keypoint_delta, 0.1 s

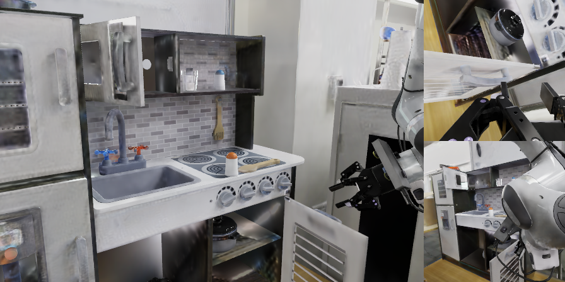R 345 346 885, -80 52 31, -13 -65 75, 48. Camera 273, 0 21 98, 100 0 0

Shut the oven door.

R516533506498501487485488483
